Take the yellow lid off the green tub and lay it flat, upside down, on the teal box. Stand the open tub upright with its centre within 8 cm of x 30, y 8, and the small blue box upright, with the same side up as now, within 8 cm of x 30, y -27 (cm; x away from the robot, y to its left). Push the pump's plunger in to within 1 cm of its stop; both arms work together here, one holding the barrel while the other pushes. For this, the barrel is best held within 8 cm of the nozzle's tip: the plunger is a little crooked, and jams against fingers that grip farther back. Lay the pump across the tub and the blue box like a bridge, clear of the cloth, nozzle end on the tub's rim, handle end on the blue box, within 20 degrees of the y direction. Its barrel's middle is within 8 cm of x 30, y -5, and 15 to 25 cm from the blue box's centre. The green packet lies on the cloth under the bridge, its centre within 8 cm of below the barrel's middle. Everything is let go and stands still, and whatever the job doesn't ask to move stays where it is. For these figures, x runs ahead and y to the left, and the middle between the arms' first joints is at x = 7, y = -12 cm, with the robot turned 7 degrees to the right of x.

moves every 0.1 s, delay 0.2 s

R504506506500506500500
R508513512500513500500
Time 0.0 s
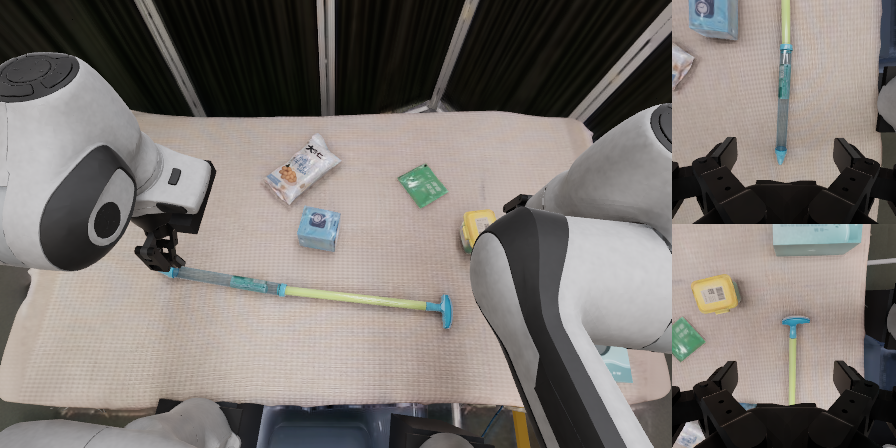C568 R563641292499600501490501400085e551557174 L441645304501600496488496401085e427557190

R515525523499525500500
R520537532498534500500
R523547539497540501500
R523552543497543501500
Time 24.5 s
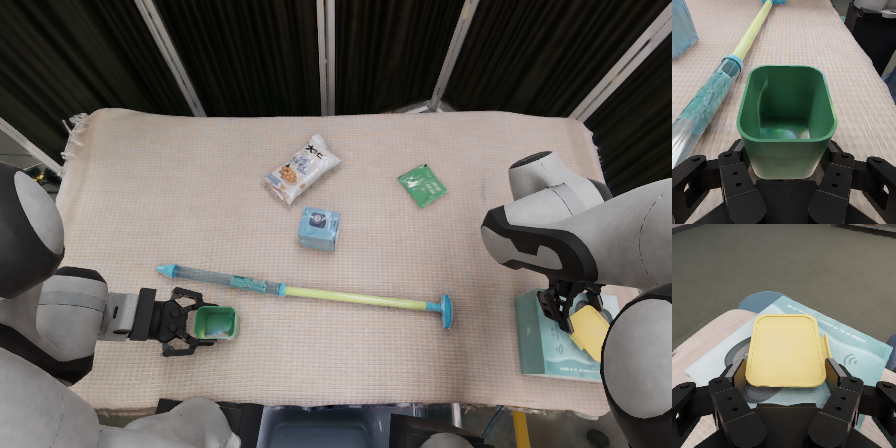C568 R619687278543557430416498446069e569560248 L437710278583556499500499400056e423562268

R500506498501504499490 L499503498
R499505499501503500490 L499503498
R497504499 L499502499
R497502500
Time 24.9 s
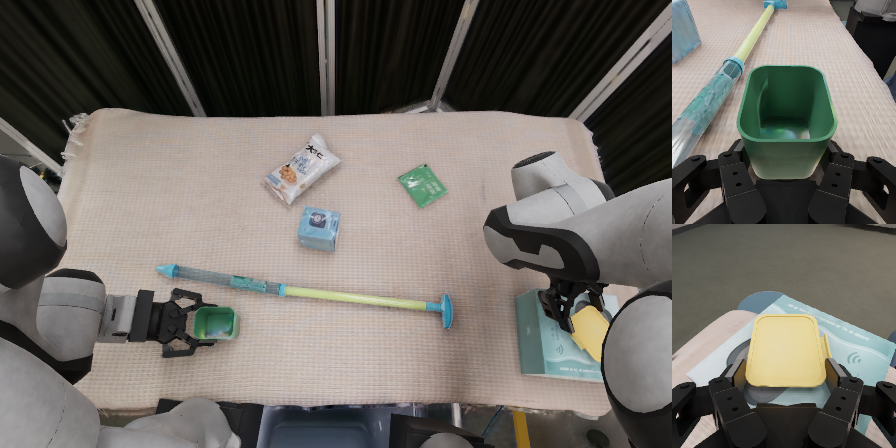C568 R620688278543557430414500448069e570560249 L436710277585553501501500400056e423564270

R497501500
R497501500
R498501500
R498501500
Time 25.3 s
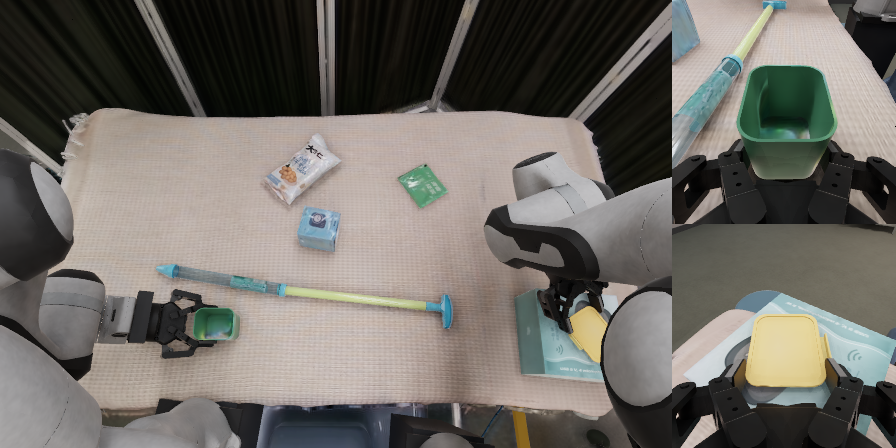C568 R620689278542557429414500449069e570561249 L436711277585553500500500400056e422565272

hold
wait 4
R500500500499500500516 L500499500500500501520
R500500500499500500516 L500499500500500501520
R500500500499500500516 L500499500500500501520
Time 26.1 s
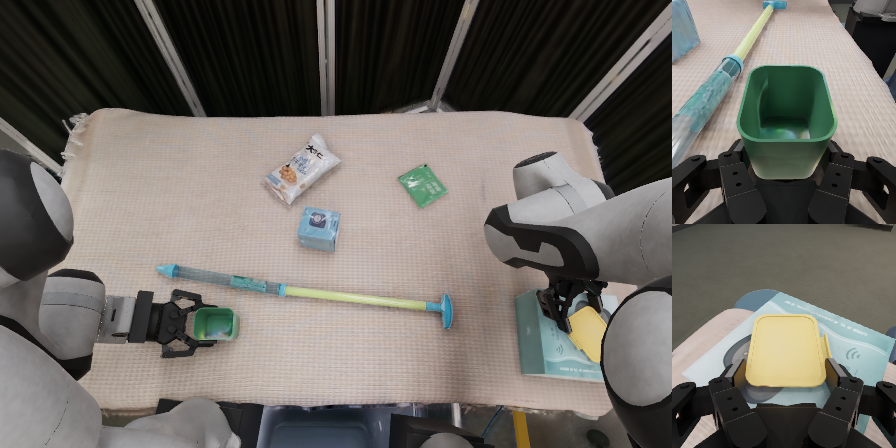C568 R620689278541557429413500450069e570561249 L436711277585553500500500400056e422565272

R500500500500500500511 L500499500500500501513
R497488505 L488492499
R496475511 L477486498
R476464521501497502500 L464468497499501504500
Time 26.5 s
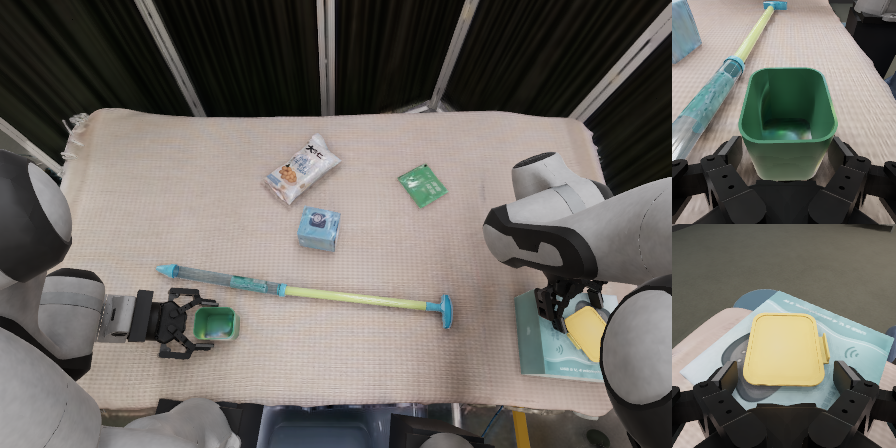C568 R619689278541557429413500450085e570561249 L436711278585553501500501400076e422564271

R458454528502493503500 L456453499499502506500
R438455530503488506500 L456444513500504512500
R426459529504485507500 L460441528502505518500
R421466526505483508500 L466457549503506521500
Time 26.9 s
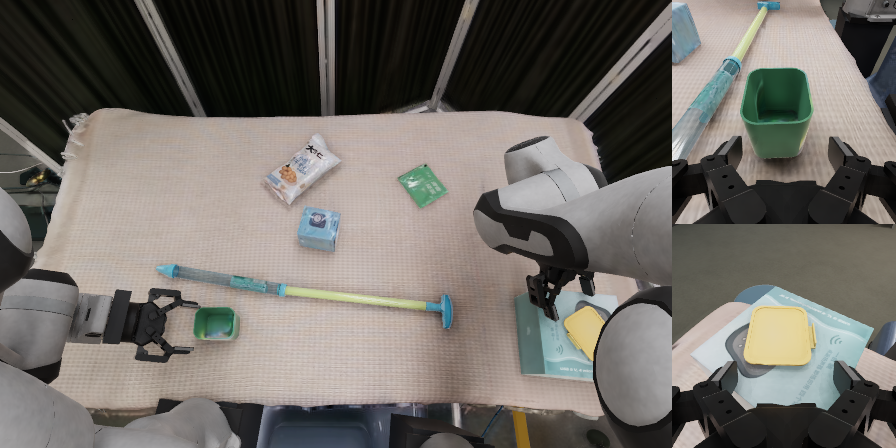C568 R612684285541560431415499448085e567559248 L426704275583556497497499400076e420559261

R421470523505483508500 L469472564504506521500
R423475521505483508500 L468488570503506521500
R425478520504483508500 L464501568499508521500
R426483522505483509500 L465508558497508520500
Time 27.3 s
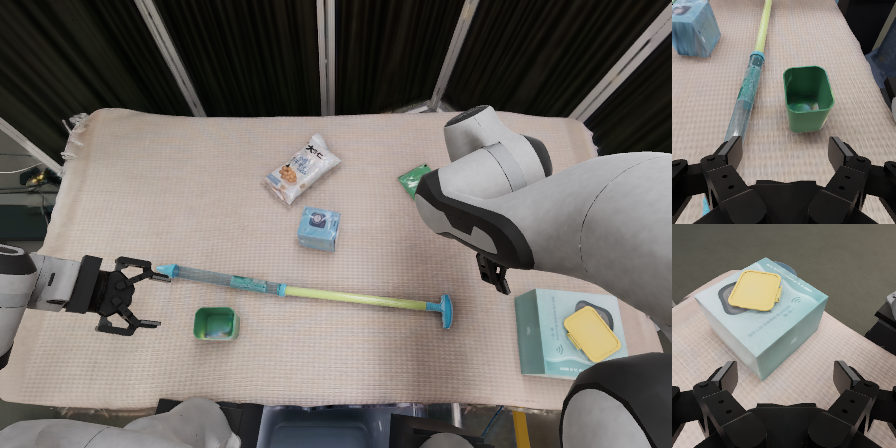C568 R586677297546568443424496435085e558556242 L415690289571570497492504400076e417551237

R425487526505483509500 L467512549495508518500
R425492530506483509500 L475513530495505513500
R424496532506483509500 L482513515495503508500
R424501533505484510500 L487512504495502505500
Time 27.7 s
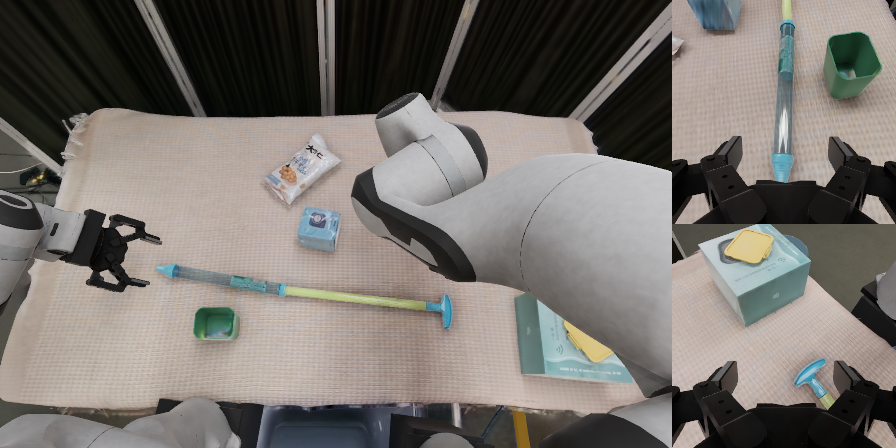C568 R560674304548575455436494423085e552555239 L407689307558581496486505401076e420552242

R423506534505484510500 L490510500496501504500
R423510535504484509500 L492508500496501503500
R422512537504484509500 L493507501497501503500
R421513537504484509500 L494506501497501503500
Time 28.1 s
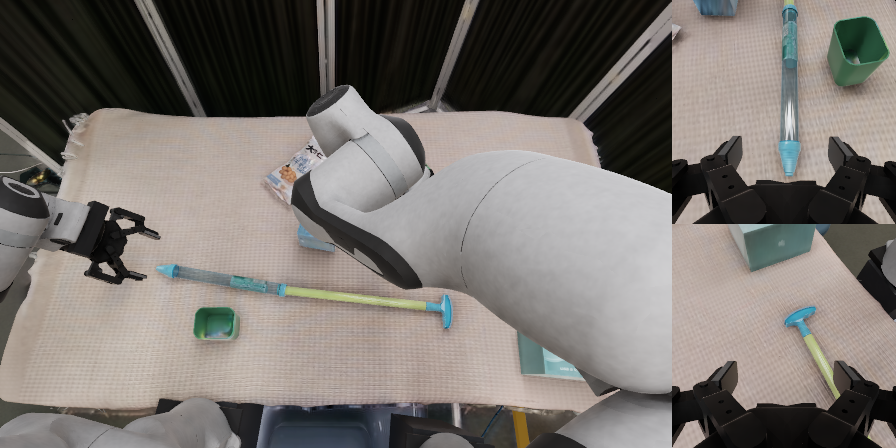C568 R535675313547583469450495413085e547556241 L405690309556583494484503401076e421553247

R421513539505484508500 L496505501497501502500
R423513540506484508500 L498503500
R425512541506483507500
R437510537505486505500
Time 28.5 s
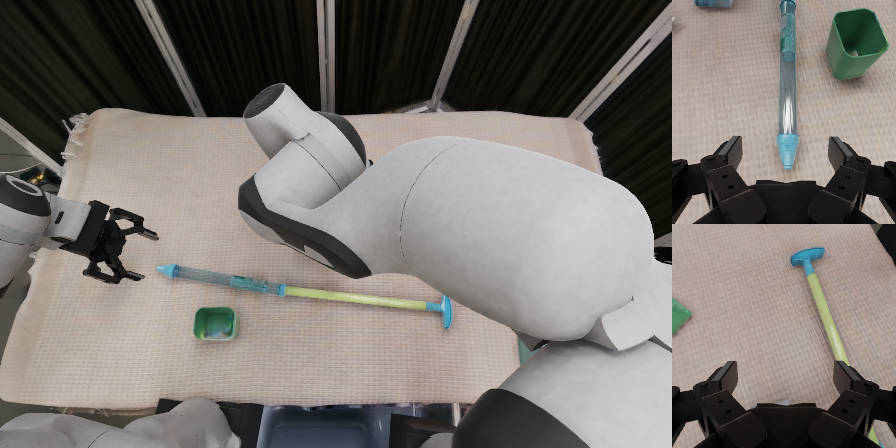C568 R509679321541589480465495406085e543560249 L403692309554584491483501401076e422553249

R449508533505488504500 L502498500
R471504525503492501500 L502498500
R488501519502495500500 L502498500
R499498515502496499500 L502498499
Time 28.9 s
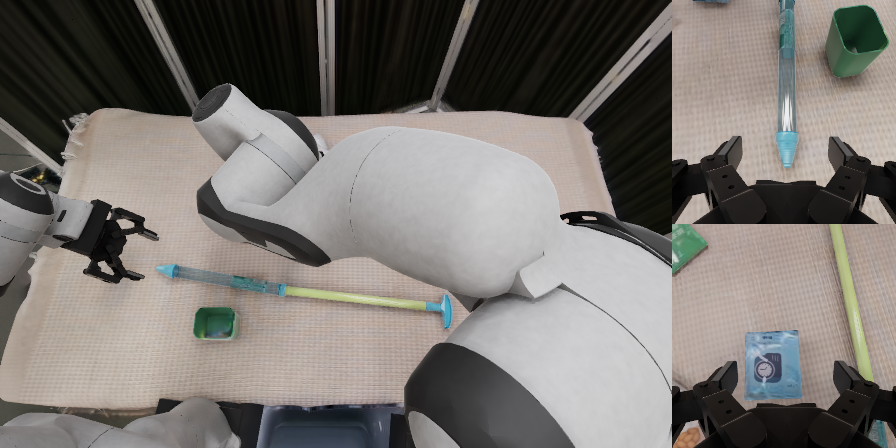C568 R489682329536593489477498403085e537566256 L403692309553584490483499401076e422554250

R504496512502497498500 L502498500
R505495510502497498500 L502498499
R506495509502497498500 L502498500
R505495507501497498500 L502498499
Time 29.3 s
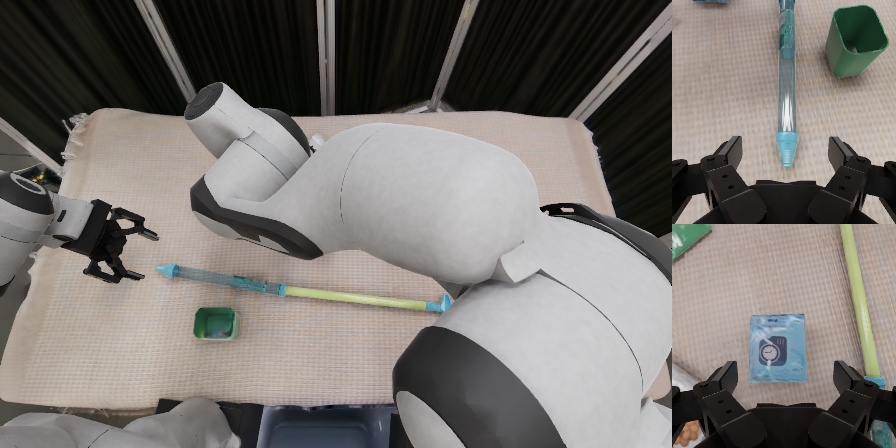C568 R486684331535593491479498402085e536568259 L403692309553584490483499401076e422554250

R504497504 L501498500
R504498502 L501498500
R503499500 L501498500
R502499499 L500498500
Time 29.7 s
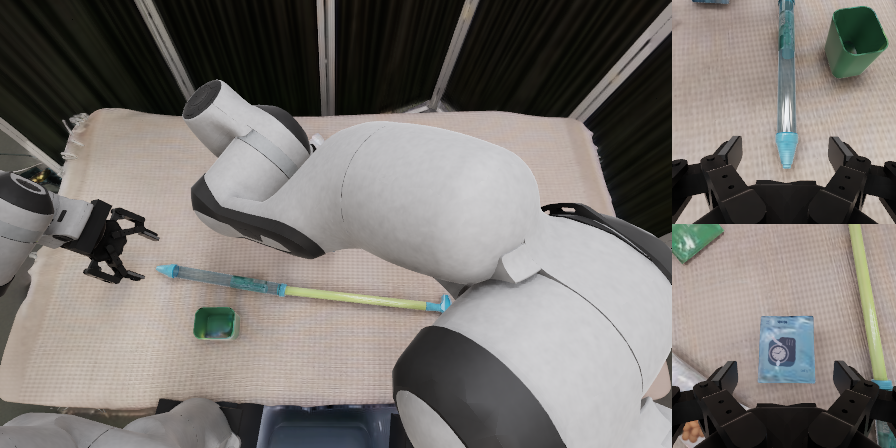C568 R487683333536593493481500402085e536568259 L403692309553584490483499401076e422554250

hold
hold
hold
hold
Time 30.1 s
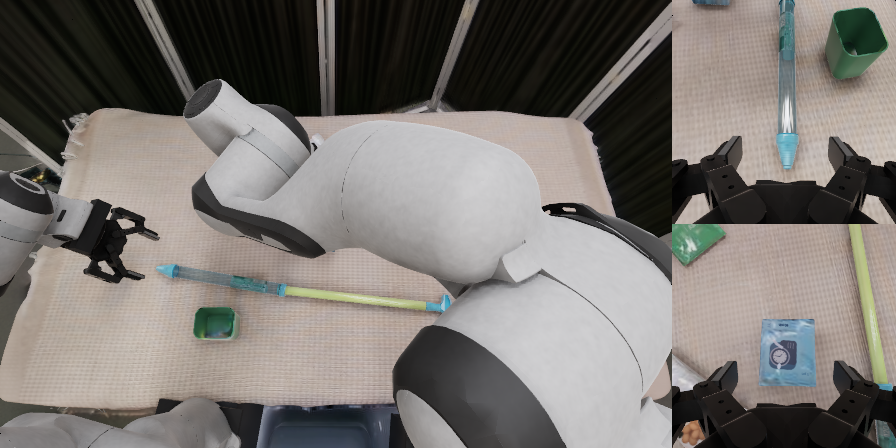C568 R488682333537593493481500402085e536568259 L404692309553584490483499401076e422554250

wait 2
R506507498
R514513497
R516521497
R515526497
R510530498
R505530498
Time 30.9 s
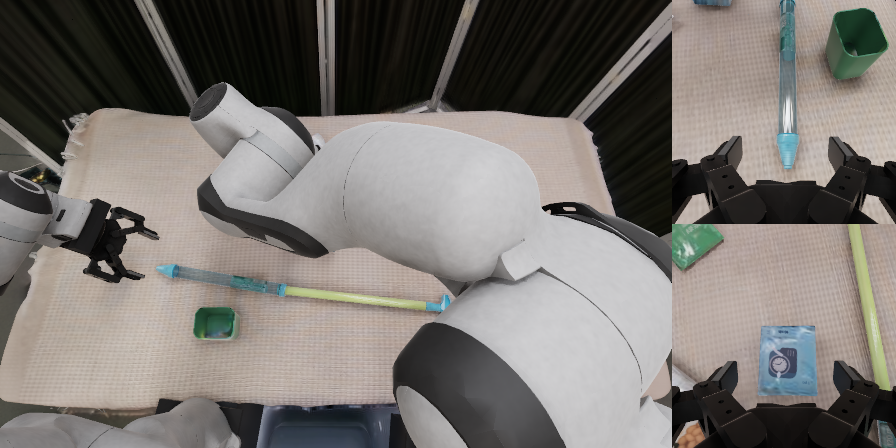C568 R490685333538592492481499402085e536569259 L403692310553584490483500401076e422553250

R502530499
R501530499502502502500
R500530499502502502500
R500530499503502502500
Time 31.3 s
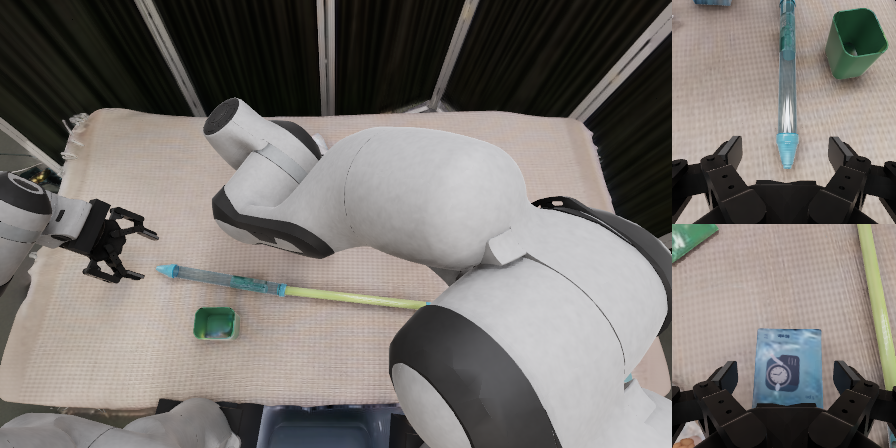C568 R492693333538592491482498402085e536571262 L403692309554584491483499401076e422553250

R500530498503502501500
R500529496503502501500
R499521496503502501500
R499513497503503501500
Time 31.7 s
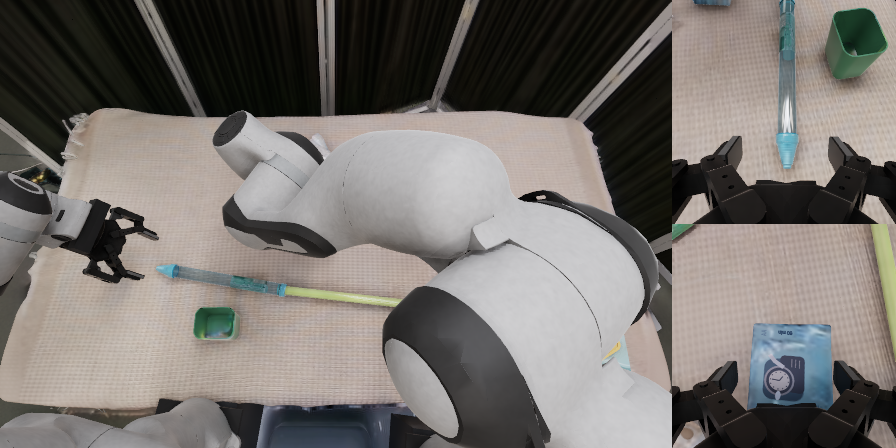C568 R493700333538592491483497402085e536574265 L403692309554584490483499401076e422553250

R499507498503503501500
R499503499503502501500
R499502500503502502500
R499502500503502502500
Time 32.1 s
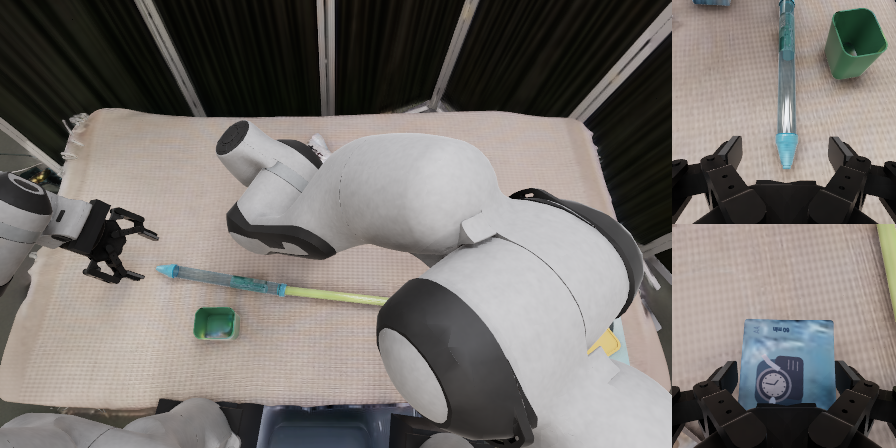C568 R493704332538592491482497402085e535575266 L403692309554584490483499401076e422553250

R500502499502502501500
R502501498
R502500498
R501499499
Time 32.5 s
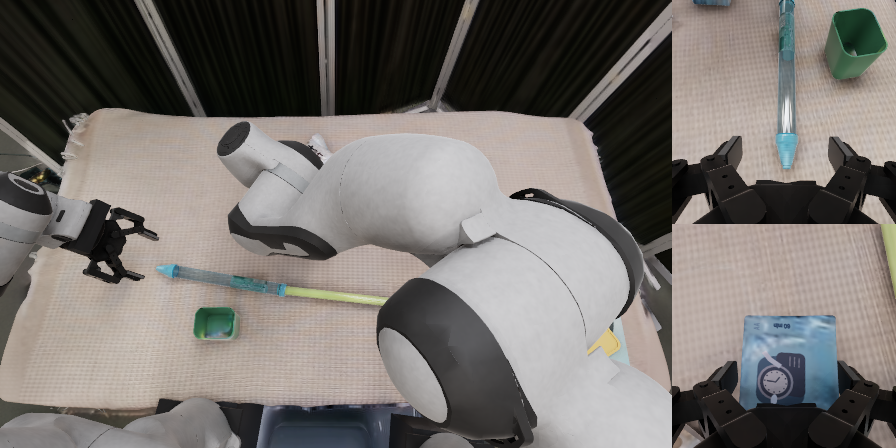C568 R492705332537593492481499402085e535575266 L403692309554584490483499401076e422553250

R501498499
R501497500
R501497500
R501497500
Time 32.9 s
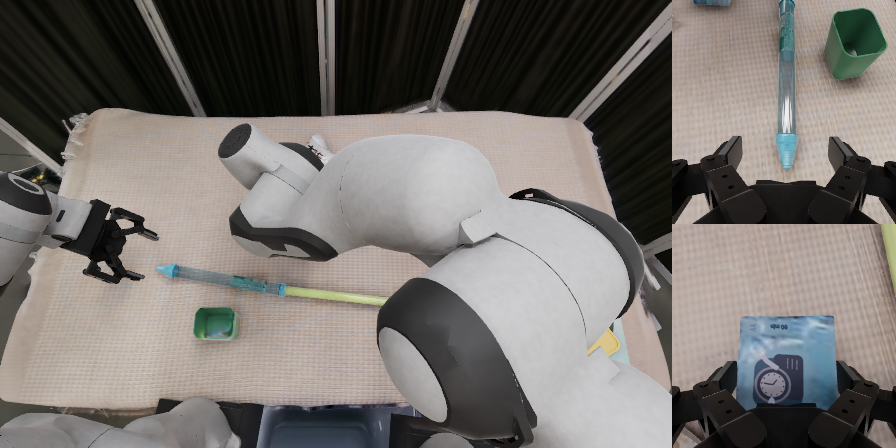C568 R492705332537593492480499402085e535575266 L403692309554584490483499401076e422553250

R501498499
hold
hold
hold
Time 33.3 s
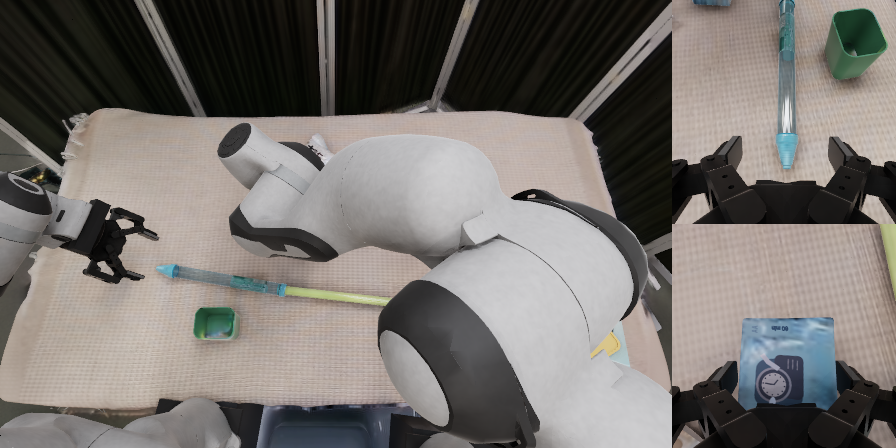C568 R493705332537593492480500402085e535575266 L403692309554584490483499401076e422553250

hold
hold
R499500500500500500460
R499500500500500500460
R499500500500500500460
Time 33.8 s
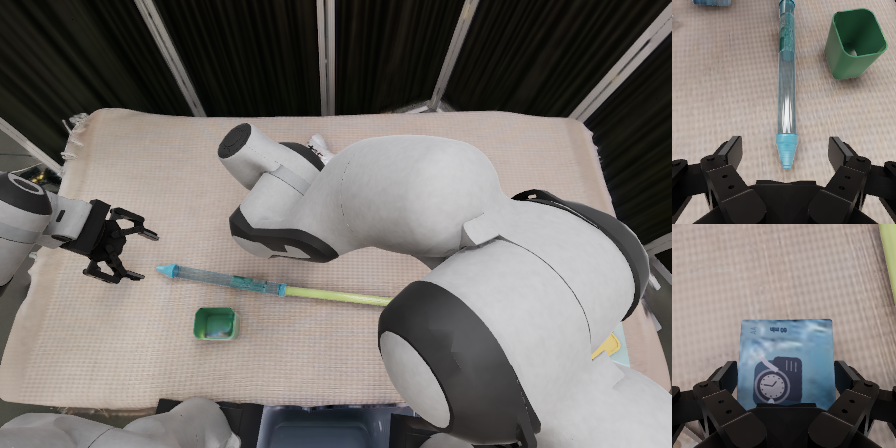C568 R493705332537593492480500402084e535575266 L403692309554584490483499401076e422553250

R499500500500500500460
R500501500500500500460
R500502500500500500460
R500502500500500500460
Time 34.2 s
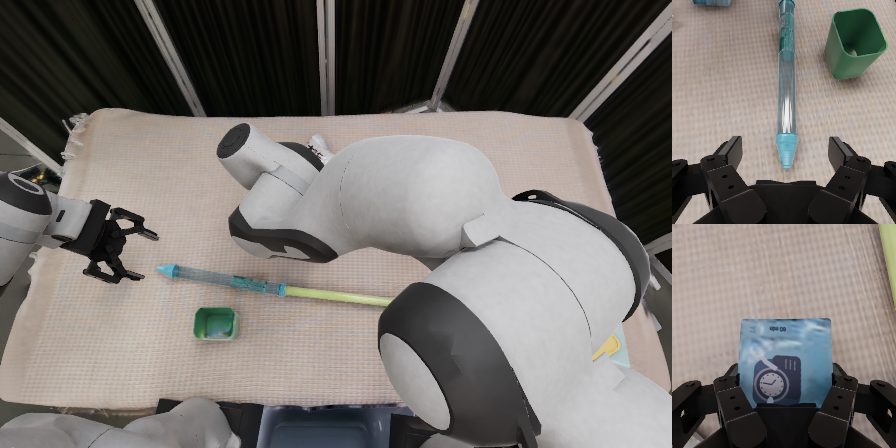C568 R492704332537593492481500402063e535574266 L403692309554584490483499401076e422553250

R500502500500500500460
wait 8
R500491500
R500480500
R500459499500499500490
R501438498500497500490
R512435478499495500490
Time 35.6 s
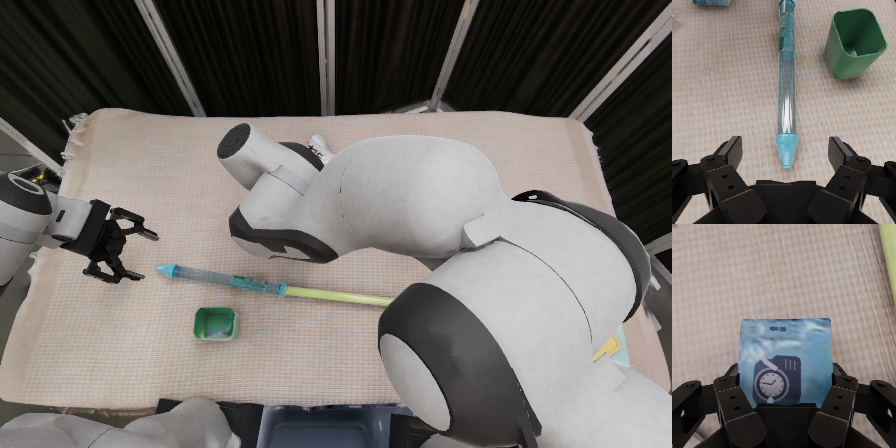C568 R493704332537593493481500402063e535574265 L403692309554584490483499401076e422553250

R523440459498493500490
R536458439498493500490
R545473427498493500490
R549483423499493500490
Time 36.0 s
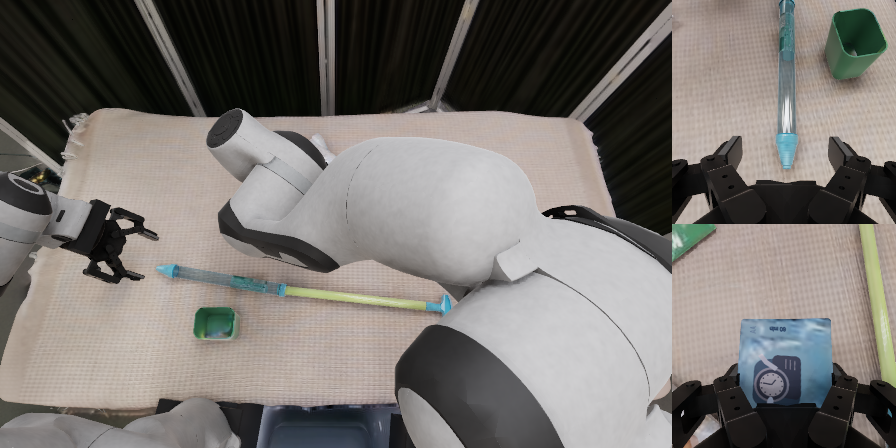C568 R494691328537593495484501401063e537566256 L403692309554584490483499401076e422553250

R550487422499493501490
R549487424500493501490
R549486425501493501490
R548486427502493501490
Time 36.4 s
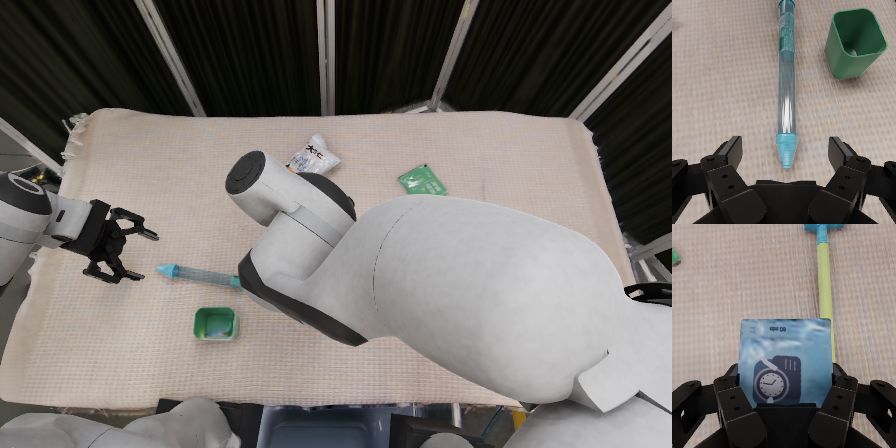C568 R505689308538592495489499401063e541556239 L403692309554584490483499401076e422553250

R548486428502493501490
R546487433503493501490
R543488437503493500490
R532500454503494501490
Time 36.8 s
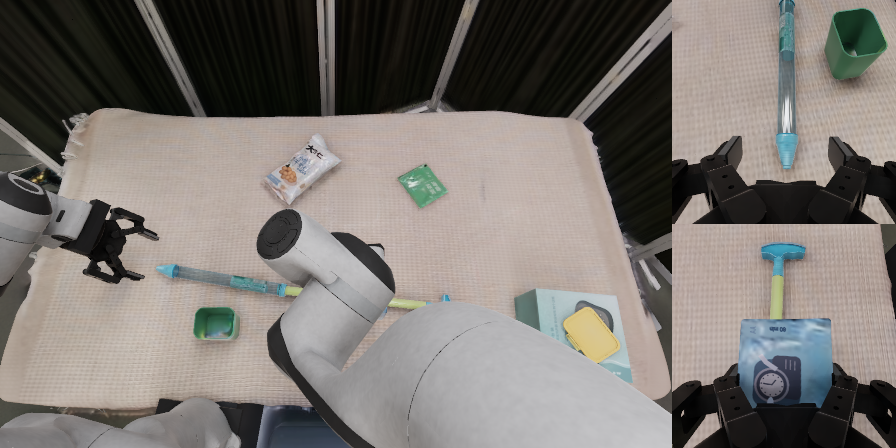C568 R517688287538592495494497400063e545550218 L403692309554584490483499401076e422553250

R522512470503495501490
R513521486502497502490
R506526494
R503526500
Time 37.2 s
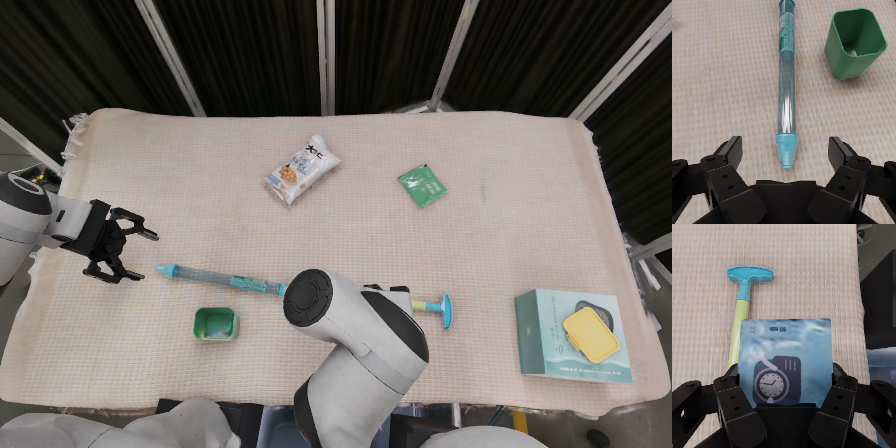C568 R526690273538592499499499400063e548550201 L403692309554584490483499401076e422553250

R500527502
R498525503
R498523502
R497520503
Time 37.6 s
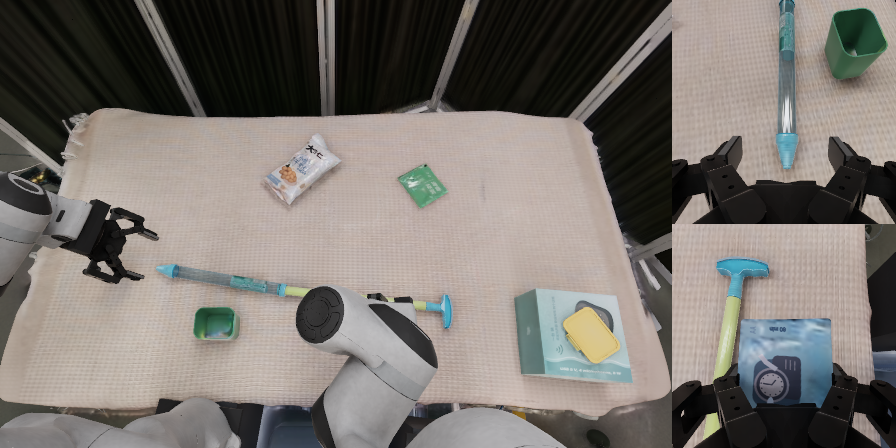C568 R528697271537593501501500400063e546550206 L403692309554584490483500401076e422553250

R496517504
R496511505
R495506506
R496502506
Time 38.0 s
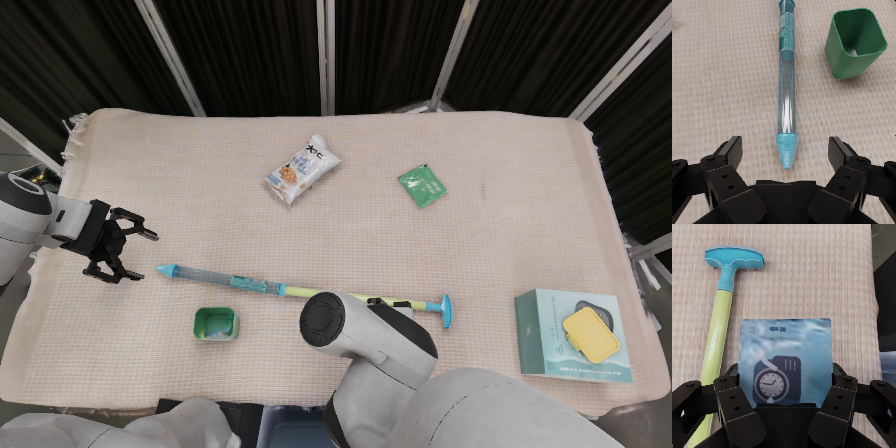C568 R528703270537593500501500400063e544550215 L403692309554584490483500401076e422553250

R496500507
R497500507
R497500507
R497500505
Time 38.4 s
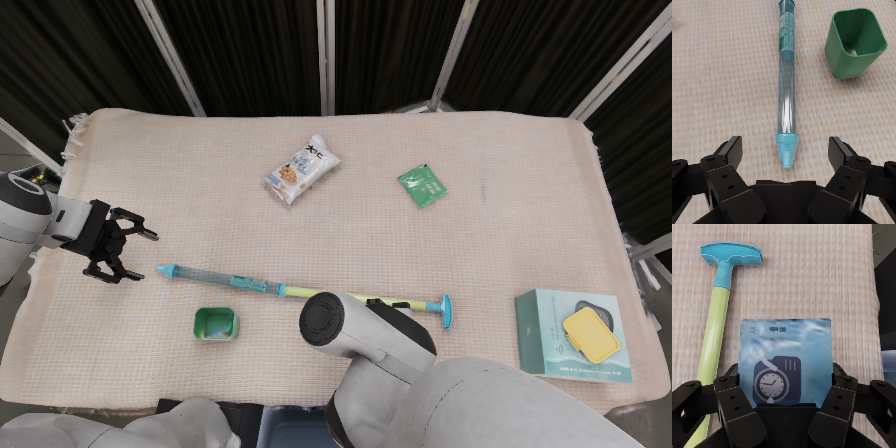C568 R528704270537593500500499400063e544550217 L403692309554584490483500401076e422553250

R498500503
R499500502
hold
hold
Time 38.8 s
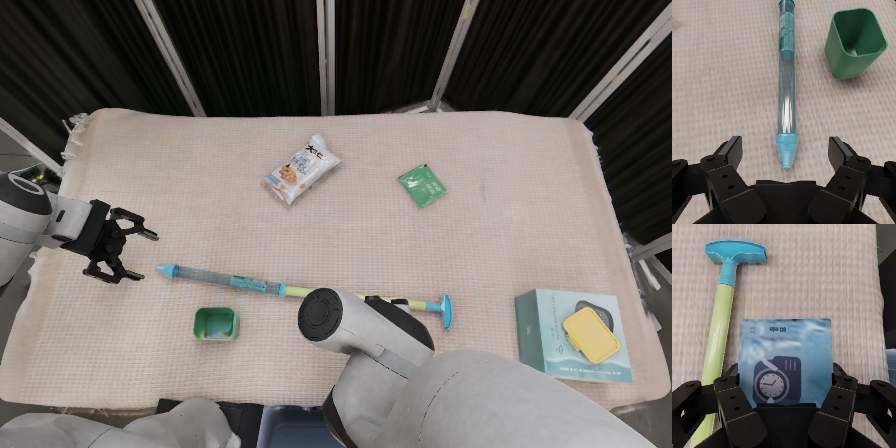C568 R527704272537593500500500400063e544550218 L403692309554584490483500401076e422553250

hold
hold
R502500499
R502500499
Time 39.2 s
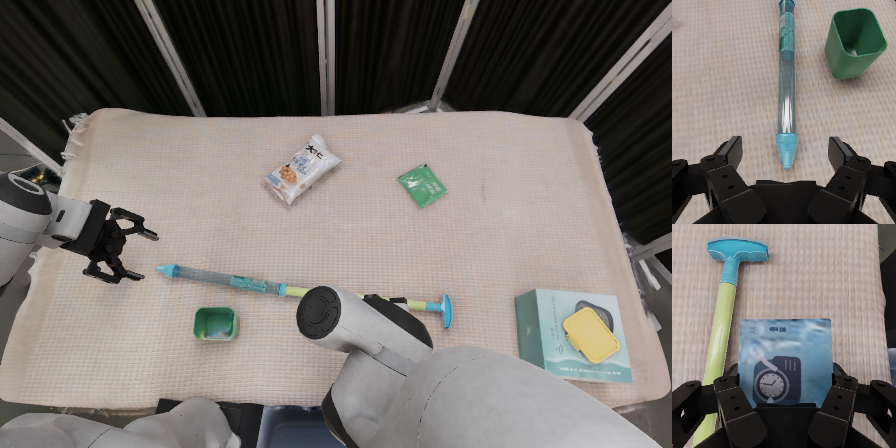C568 R527704272537593500500499400063e544550219 L403692309554584490483500401076e422553250

R502500499
R502500499
R502500499
R501500499500500499523
R500500500500500499523
R500500500500500499523
R500500500500500500516
R500487500500500500508
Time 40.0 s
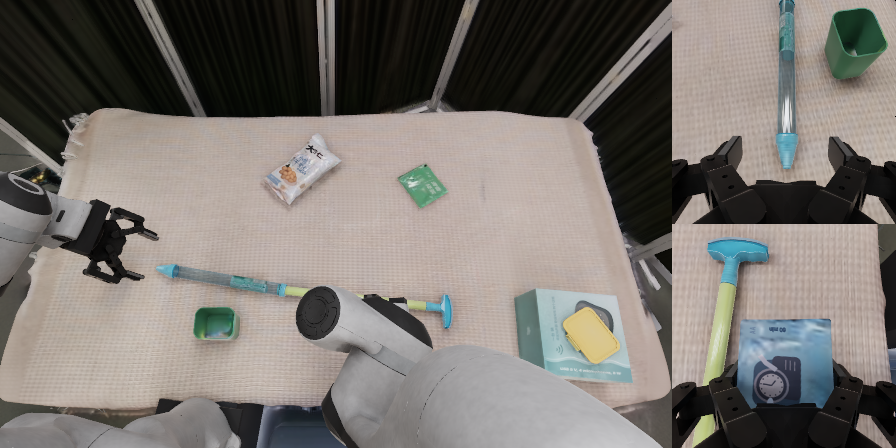C568 R527704272537593500500500400073e544550219 L403692309554584490483500401076e422553250

R500473500
R507457506500500502500
R513444512502499505500
R529451525503501513500
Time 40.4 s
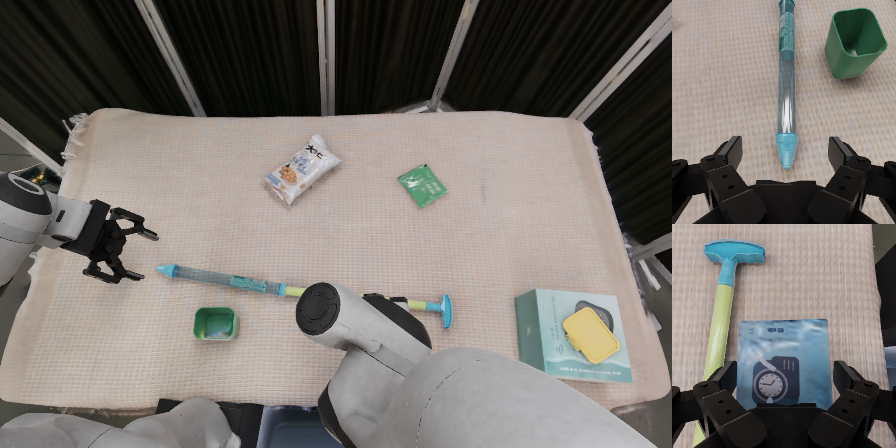C568 R527703272537593497498498400085e544550216 L403692309554584490483500401076e422553250

R542463533504503519500
R552478535504504524500
R555489536503505526500
R541503527503504524500
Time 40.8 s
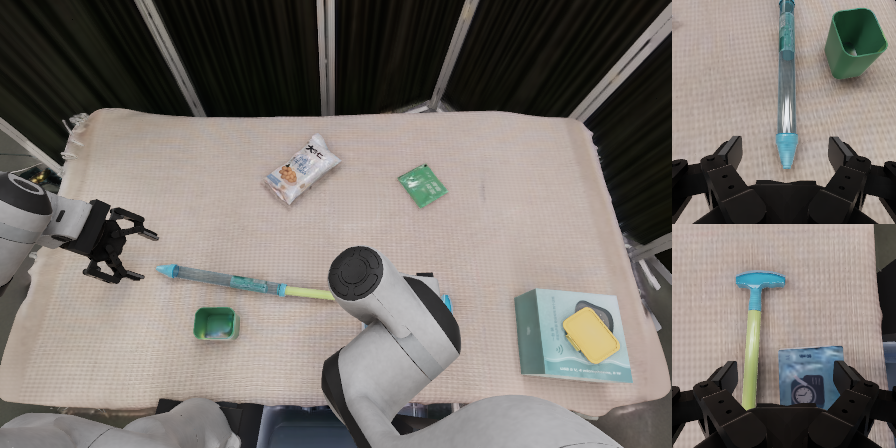C568 R534690281527596497494499400085e549549203 L403692309554584490483500401076e422553250

R525513518503503521500
R508514508503500514500
R498512502502499508500
R492506500502498504500
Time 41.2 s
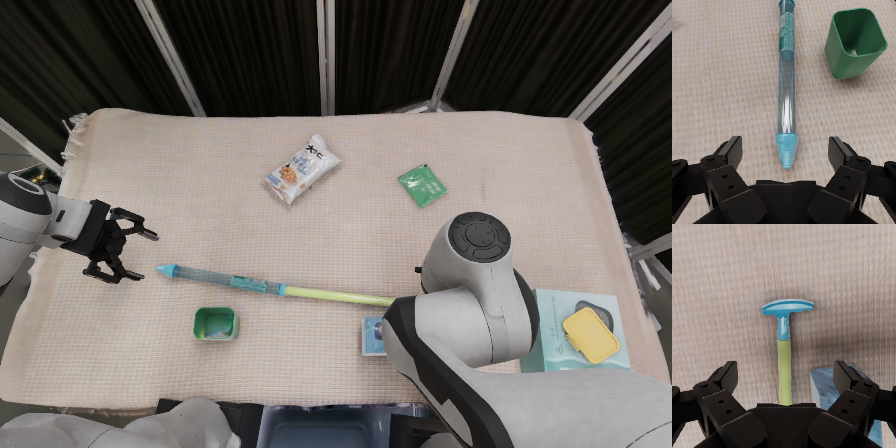C568 R549690290505600498487499401085e554549204 L403692309554584490483500401076e422553250

R491502500502497503500
R491500500502497503500
R492499501502498503500
R494499500502498503500
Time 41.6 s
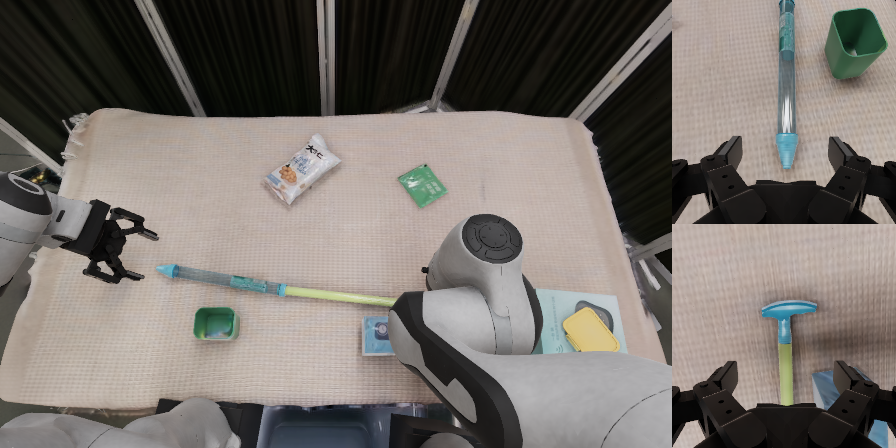C568 R549692290503600498487498401085e555549208 L403692309554584490483500401076e422553250

R497499499
hold
R501499498
R501498499
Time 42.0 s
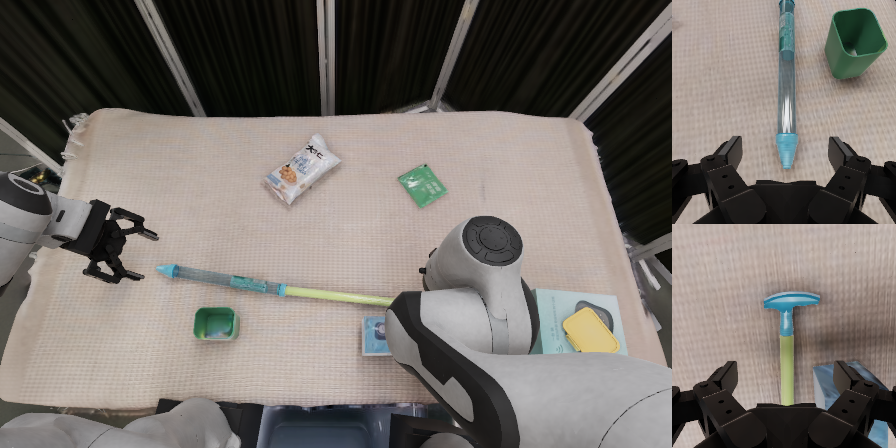C568 R548692290500600499488499401085e555549208 L403692309554584490483500401076e422553250

R500498499
R500498500
hold
hold
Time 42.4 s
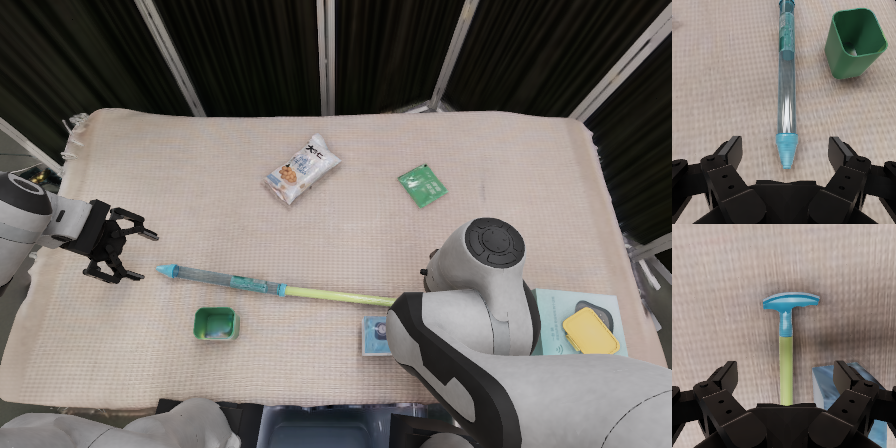C568 R548692290500600499489499401085e555549207 L403692309554584490483500401076e422553250

hold
hold
hold
hold
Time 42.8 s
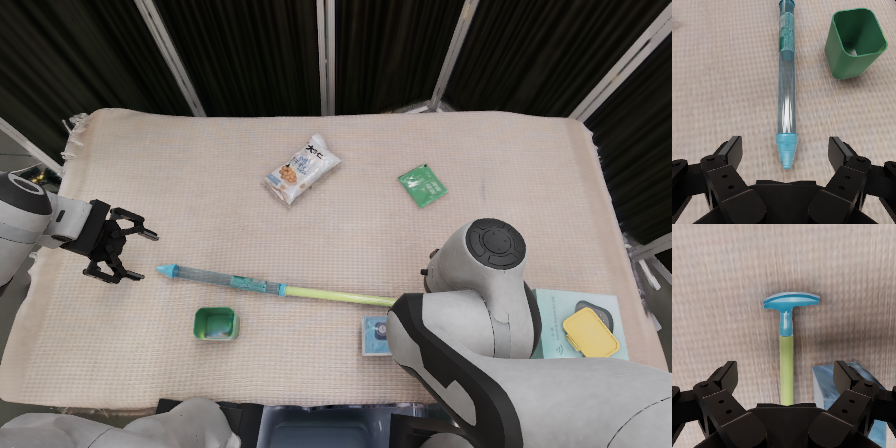C568 R548692290500600500489500401085e555549207 L403692309554584490483500401076e422553250

R500513502500500500460 L508511499500500500480
R500525504500500500460 L514522497500500500480
R500536504499500500462 L522534495500499500484
R500545502498500499471 L525543493500499500492
R500546502498500499480 L522544493
